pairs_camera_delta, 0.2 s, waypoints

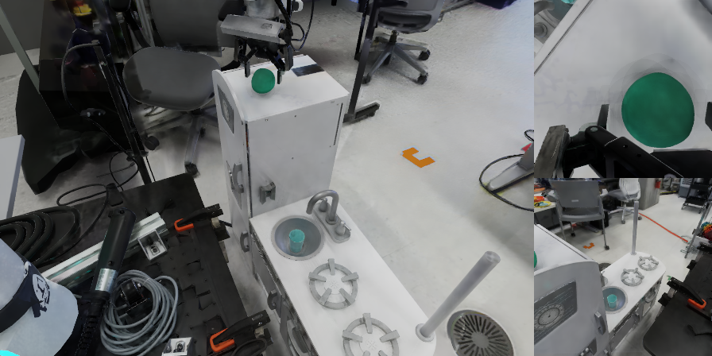R -9 -261 891, -1 71 70, -93 -27 26, 87. Camera 874, 0 -69 -72

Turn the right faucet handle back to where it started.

position x=-2 y=-23 z=-27 rotation rx=-0.4 ry=-0.3 rz=+0.1 grip=+1
